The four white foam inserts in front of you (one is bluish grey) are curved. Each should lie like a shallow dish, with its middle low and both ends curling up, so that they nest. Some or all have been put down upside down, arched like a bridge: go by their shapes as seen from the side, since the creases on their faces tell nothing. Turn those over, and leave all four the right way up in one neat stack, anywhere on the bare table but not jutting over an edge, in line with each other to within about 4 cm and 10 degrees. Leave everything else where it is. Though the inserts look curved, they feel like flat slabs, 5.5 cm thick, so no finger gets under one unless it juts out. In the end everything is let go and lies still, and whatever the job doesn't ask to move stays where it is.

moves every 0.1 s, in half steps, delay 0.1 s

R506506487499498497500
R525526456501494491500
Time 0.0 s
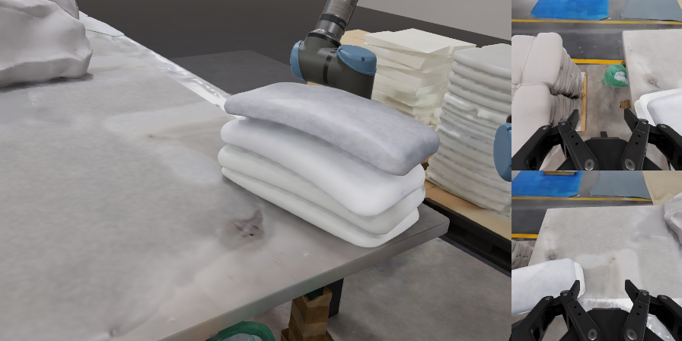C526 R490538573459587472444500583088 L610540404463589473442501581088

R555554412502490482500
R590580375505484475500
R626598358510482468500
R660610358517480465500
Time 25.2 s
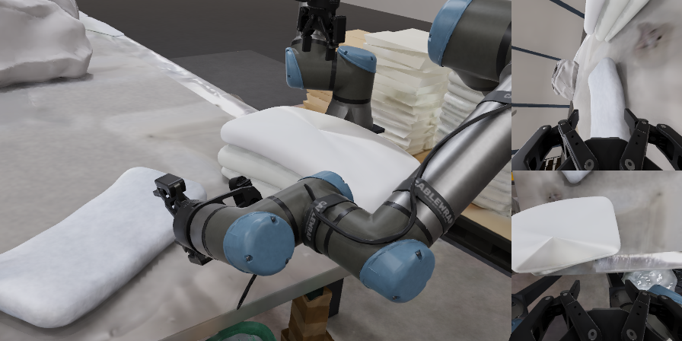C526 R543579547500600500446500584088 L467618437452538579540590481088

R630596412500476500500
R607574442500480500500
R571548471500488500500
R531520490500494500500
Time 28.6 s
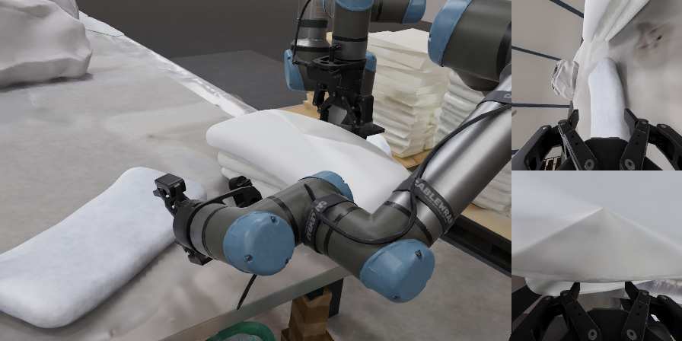C526 R552611518500600500433500574088 L467618437452538579540590481088

R512472511
R512474511
R508472506
R505468503
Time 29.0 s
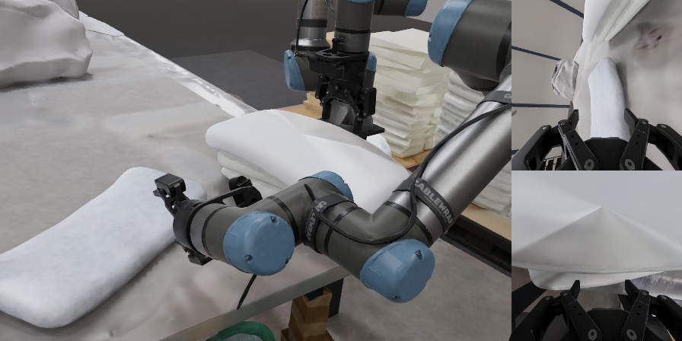C526 R553607519500600500433500574088 L467618437452538579540590481088

R502466501
R502470501
R501470498
R501468498
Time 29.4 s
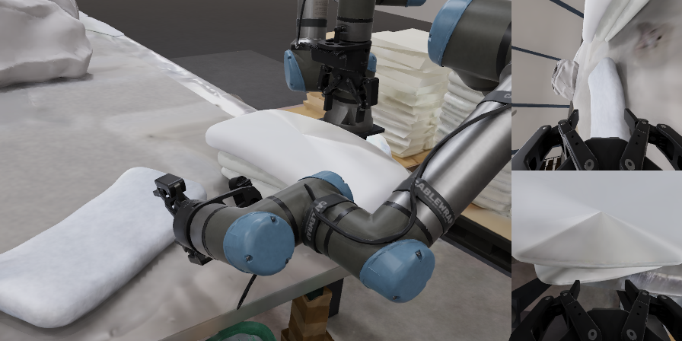C526 R554602519500600500433500574088 L467618437452538579540590481088

R500466500
R500470500
R500482500
R500492500
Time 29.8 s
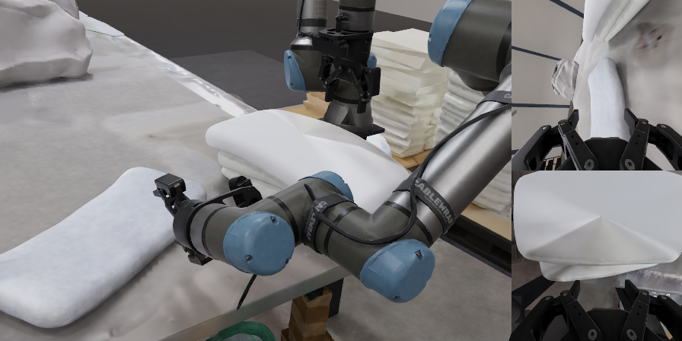C526 R554596519500600500433500574088 L467618437452538579540590481088

hold
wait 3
R499492509
R498470535
R494438573
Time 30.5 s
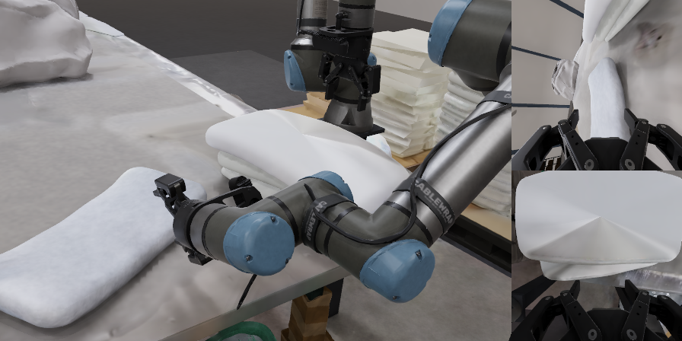C526 R554595520500600500433500574088 L467618437452538579540590481088

R490414614
R486406648
R484408676
R482420693
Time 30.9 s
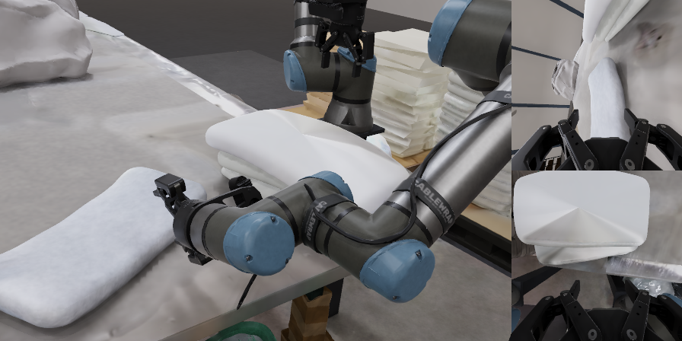C526 R552580542500600500433500574088 L467618437452538579540590481088

R480440699
R481460691
R485478667
R488492630
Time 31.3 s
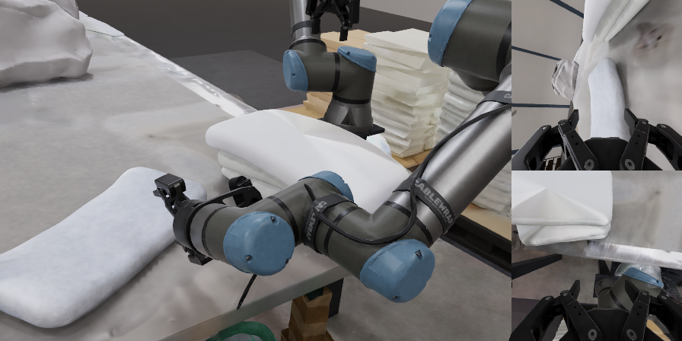C526 R548570577500600500433500574088 L467618437452538579540590481088

R492500582
R497502537
R499502509
hold
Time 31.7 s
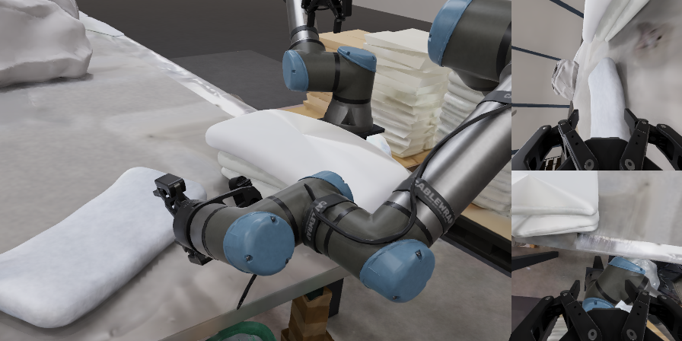C526 R547569591500600499433500574088 L467618437452538579540590481088

hold
hold
hold
L501498503503500495500
L501492506510498482500
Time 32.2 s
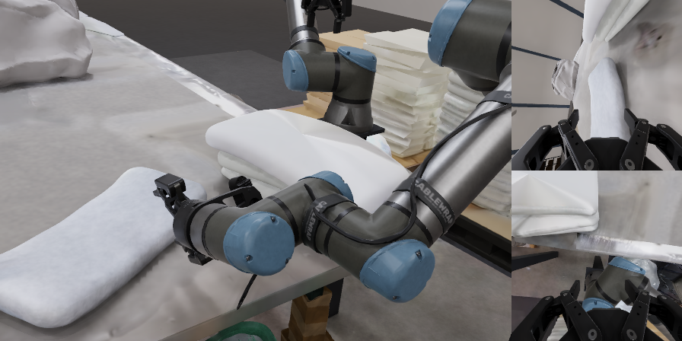C526 R547569591500600500433500574088 L467618437452538579540590481088

L503480509518496464500
L509470516524492446500
L516460523527492436500
L522454527526490433500
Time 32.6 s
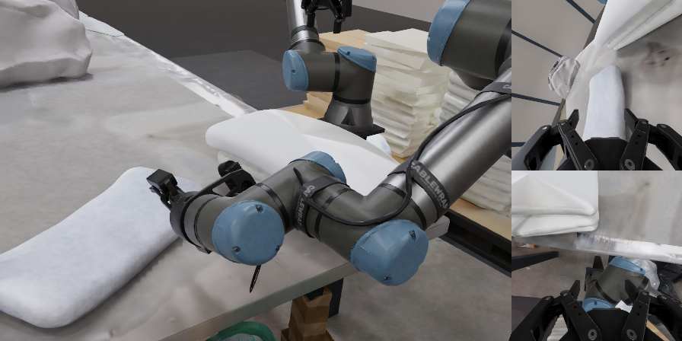C526 R547569591500600500433500574088 L468614439459539582561579493088

L524450529523492438500
L524456526519494448500
L516468519514496466500
L509486508506498485500
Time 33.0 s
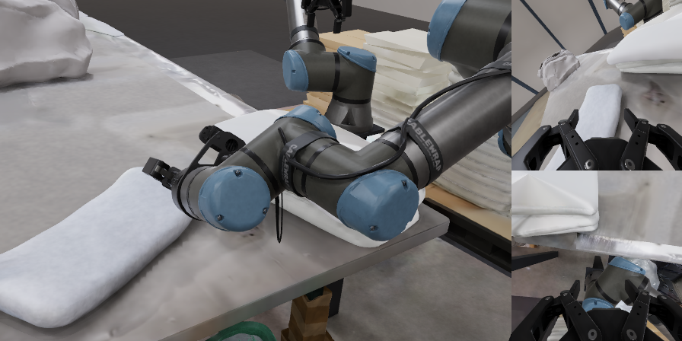C526 R547569591500600500433500574088 L471606443469541586584554505088

hold
hold
hold
hold
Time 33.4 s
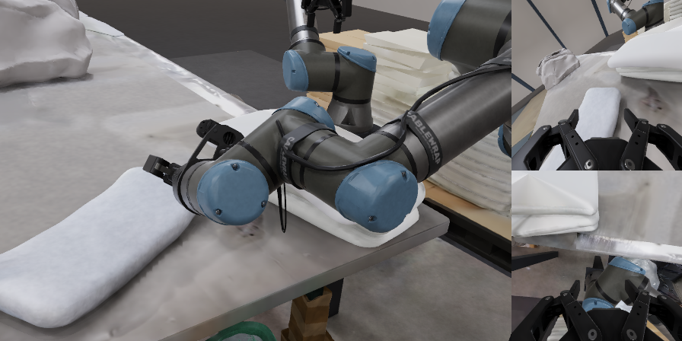C526 R547569591500600500433500574088 L472604444471541587587548507088

L501504503501500496500
L507510507506500485500
L516520516511498466500
L526534525518496449500
L535540534522494433500
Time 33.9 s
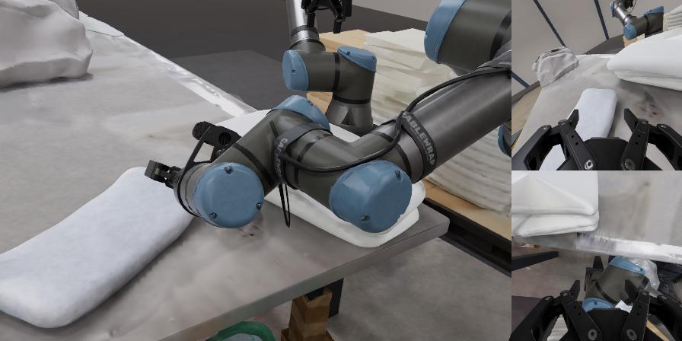C526 R547569591500600500433500574088 L474606446475540588593536510088

L545540540524492419500
L554536544523494409500
L564532548523496402500
L570524550522498397500
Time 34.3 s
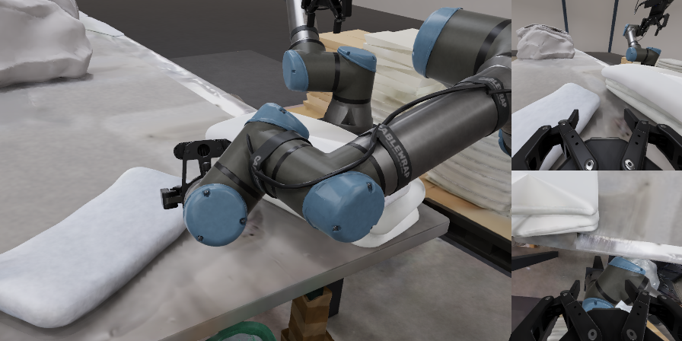C526 R547569591500600500433500574088 L483612453491536593597483515088

L573514552520500393500
L573500550517502393500
L569490545516504399500
L566482538512508404500
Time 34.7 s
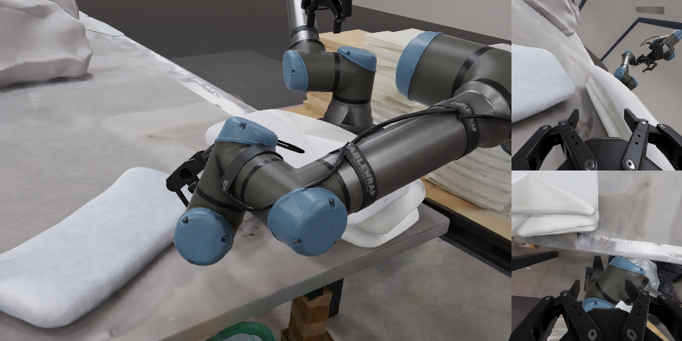C526 R547569591500600500433500574088 L496614462512522597565425510088

L560478533509510412500
L551476528507512422500
L540476523505510436500
L529480515504508452500
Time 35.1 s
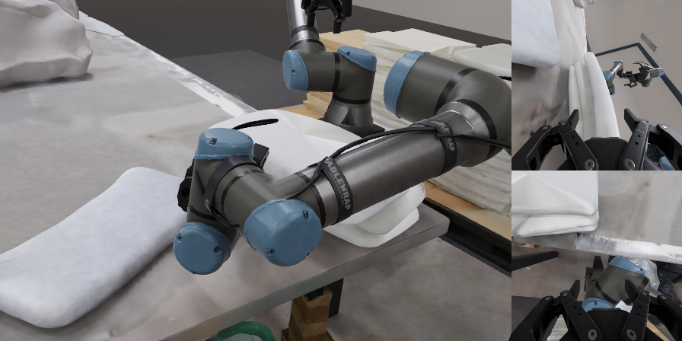C526 R547569591500600500433500574088 L507609468525506597518402502088

L516488509503504471500
L508498503502502487500
hold
hold
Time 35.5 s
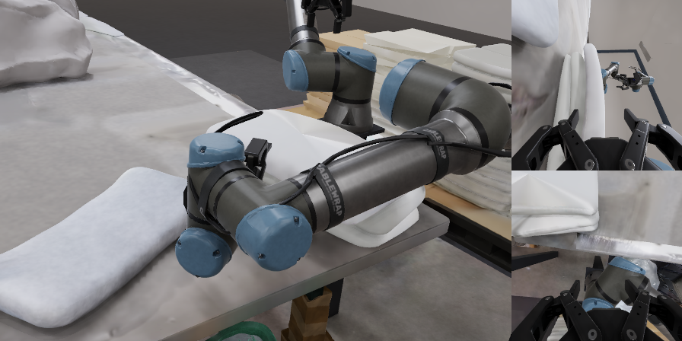C526 R547569591500600500433500574088 L510607469529500596500400500088

hold
hold
hold
hold
hold
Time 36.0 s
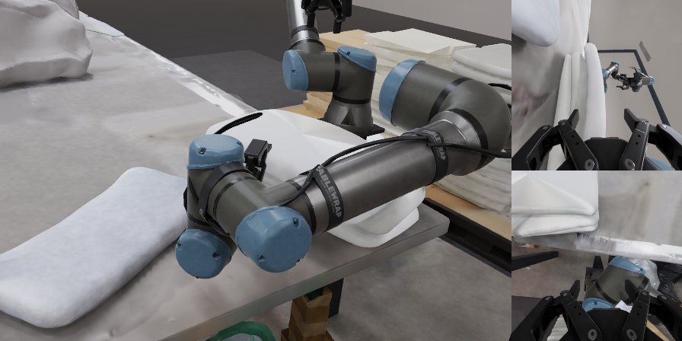C526 R547569591500600500433500574088 L510607469529500596500400500088

hold
L504500512
L506500523
L509498533
L505496521
L508496520
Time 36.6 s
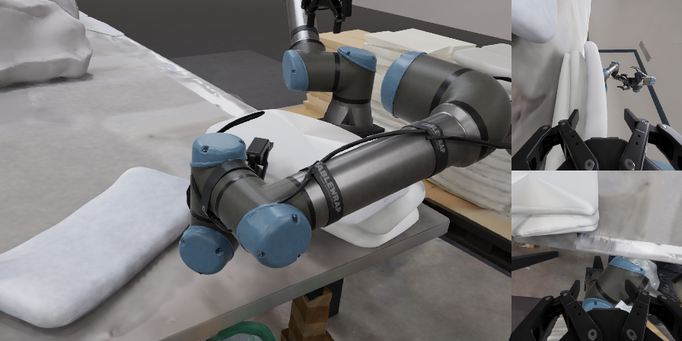C526 R547569591500600500433500574088 L511608473529500596499400500088

L507496522
L510496531
L505496521
L505498521500502500500
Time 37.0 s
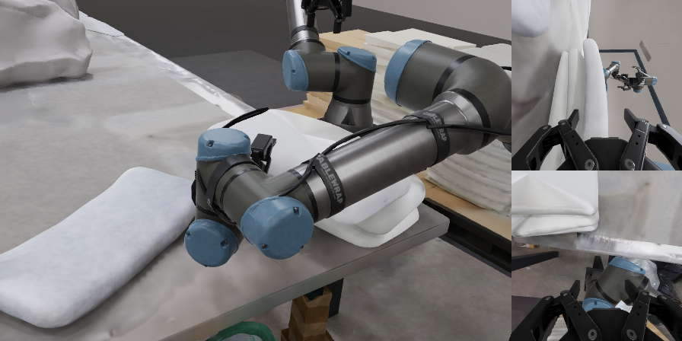C526 R547569591500600500433500574088 L513607477529500596499400500088

L507498522
L510498531
L508496520
L505496518
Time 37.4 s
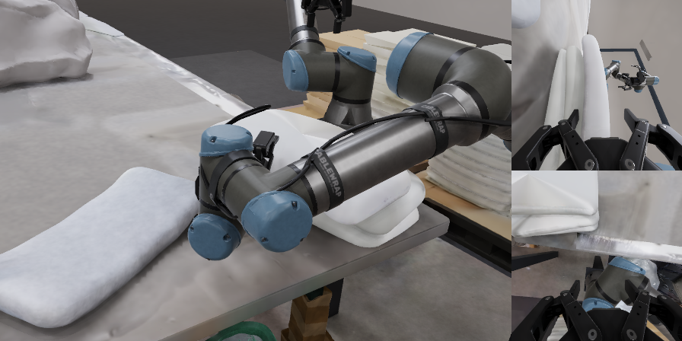C526 R547569591500600500433500574088 L514608482530499595499400500088

L505496518
L506496523
L507496522
L506498516
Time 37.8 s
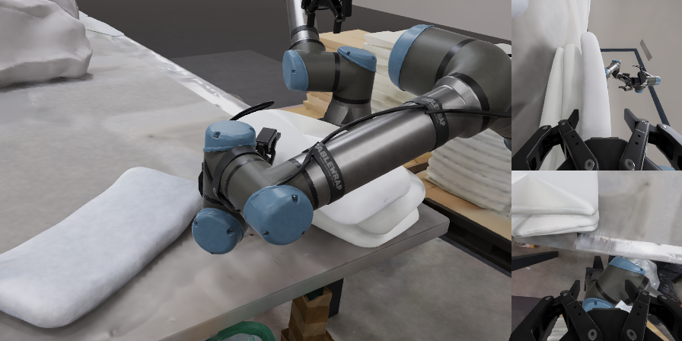C526 R547569591500600500433500574088 L515607485530499595499400500088

L503498509499500502460
L501496503499500502460
L500496500499500502460
L500496500500500500460
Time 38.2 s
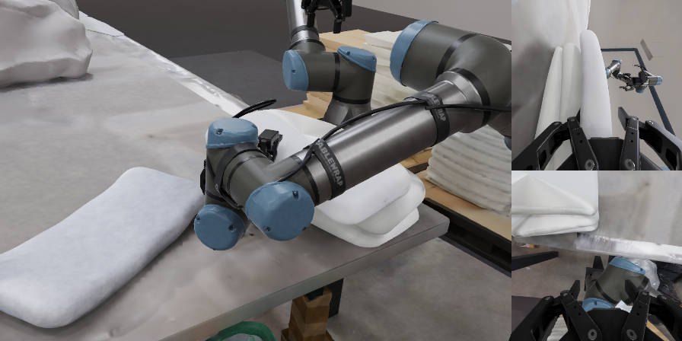C526 R547569591500600500433500574088 L516607487530500595500400500061

L500498500500500500460
L500498500500500500460
L500500500500500500460
L500500500500500500460
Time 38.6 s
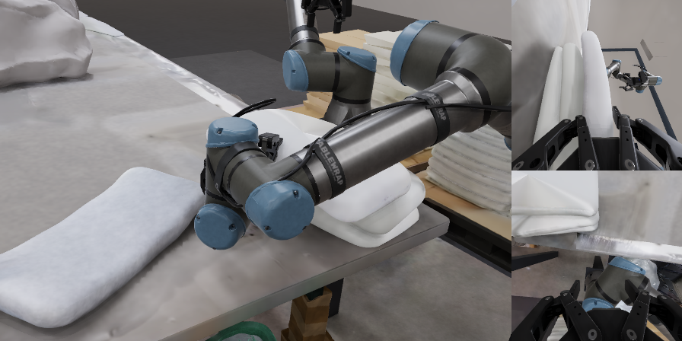C526 R547569591500600500433500574088 L516607487530500595499400500048

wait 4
L500486500
L500476500
L498472499
L498472499
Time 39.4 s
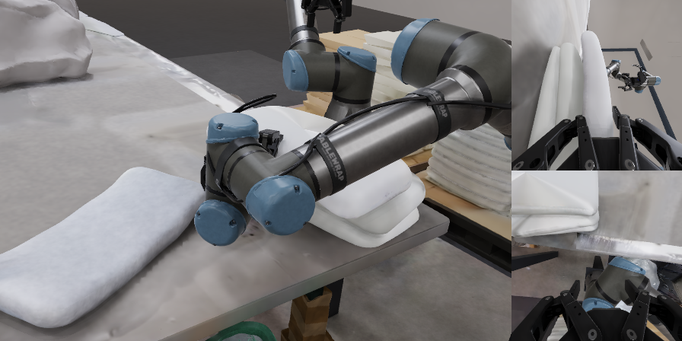C526 R547569591500600500433500574088 L516605487530500595499400500048

L498470499
L500472500
L500484500
L500494500
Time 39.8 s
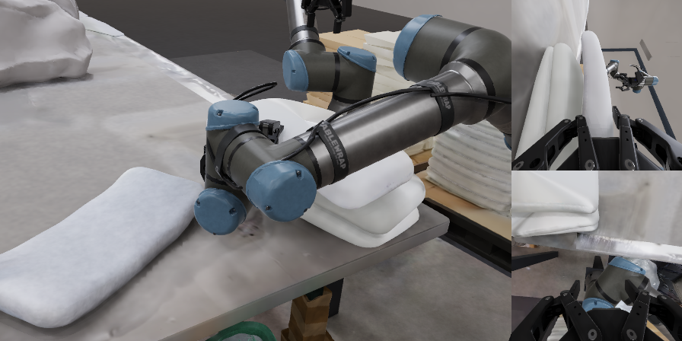C526 R547569591500600500433500574088 L516600487530500595499400500048

hold
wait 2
L496472495498500513490
L493404485491504545490
L494314477484508584490
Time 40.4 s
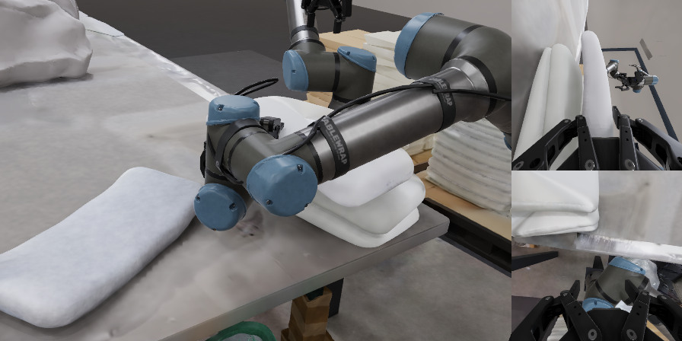C526 R547569591500600500433500574088 L515597486530502595504400501048

L505246475475514611490
L524226483472516619490
L537252492472518605490
L534328499480514571490
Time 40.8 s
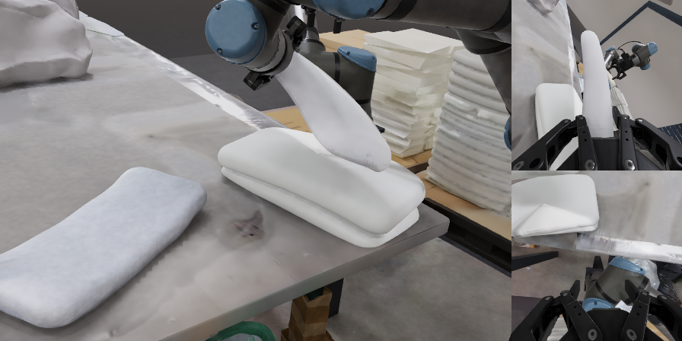C526 R547569591500600500433500574088 L517553483525535590565425511048

L517420500490508532490
L504484501497502508490
hold
L498504499
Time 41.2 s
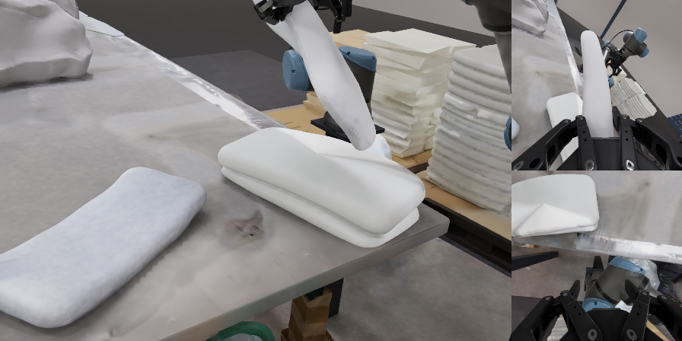C526 R547569591500600500433500574088 L520537483520547586581442512048

hold
hold
L493506495499500504490
L481512485496504517490
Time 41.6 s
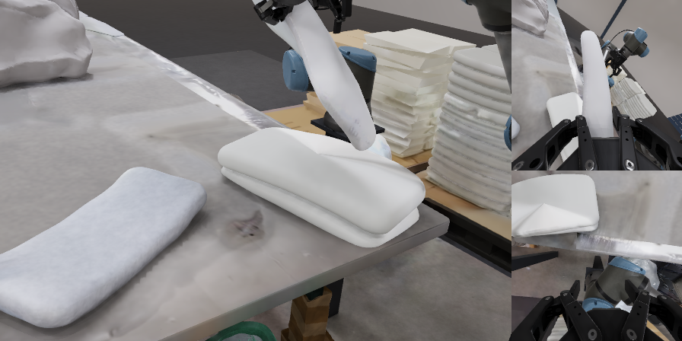C526 R547569591500600500433500574088 L520537483520547586581442512048

L462520471489508534490
L440522457483512549490
L422524444478516560490
L410516433474520570490
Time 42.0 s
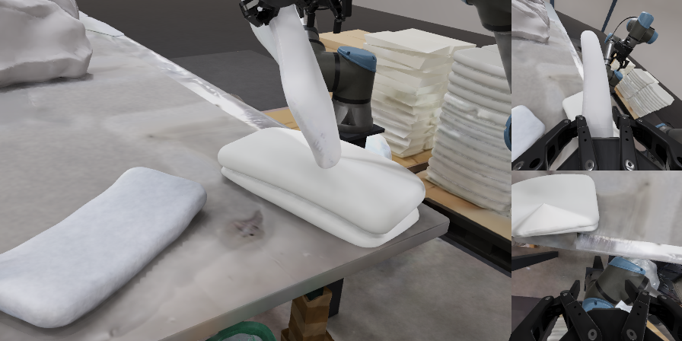C526 R547569591500600500433500574088 L512541477513557581592463511048

L400510427469522573490
L397500424468522575490
L398490426467522570490
L408482430469520563490
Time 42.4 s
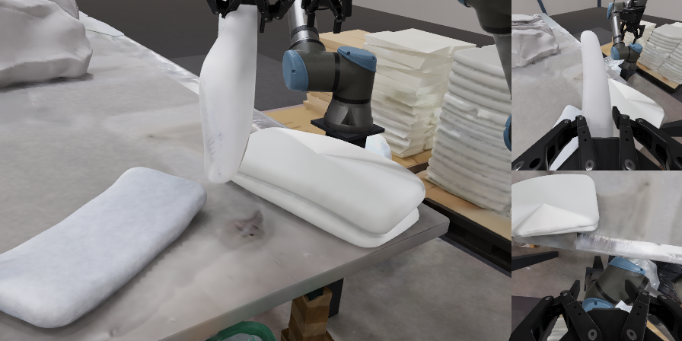C526 R547569591500600500433500574088 L495542464493573568600509500048

L421474441471518553490
L441478455477514540490
L464482471485508526490
L483494486492504512490
